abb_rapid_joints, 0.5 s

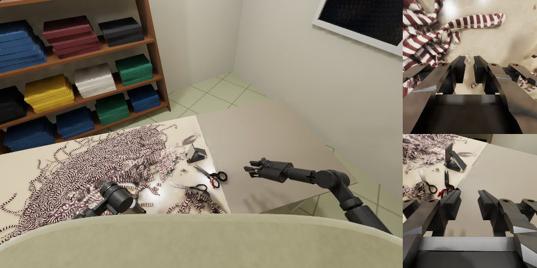R joints -90 64 77 -93 53 49 -40, 544 -224 176, 53 49 -70, 67 -74 -1, 31. L joints -83 -86 126 -92 0 84 -33, 349 324 27, -1 -1 -100, -4 -100 1, 16. Torso joints 337. Base. Camera 120 0 943, 64 2 -77, 0 -100 -2
T_ROB_R: MoveAbsJ [-89.8,63.9,76.9,-93.3,53.4,49.0,-40.1], vmax, fine, tool0;
T_ROB_R: g_MoveTo 31.4;
T_ROB_L: MoveAbsJ [-83.1,-85.8,125.6,-92.3,-0.1,84.4,-33.3], vmax, fine, tool0;
T_ROB_L: g_MoveTo 15.8;
Set_torso [336.7];
Set_base [0.0,0.0,0.0];

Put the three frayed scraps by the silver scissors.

T_ROB_R: g_MoveTo 31.7;
T_ROB_L: MoveAbsJ [-81.7,-89.0,121.8,-92.7,2.8,85.3,-42.0], vmax, fine, tool0;
T_ROB_L: g_MoveTo 20.2;
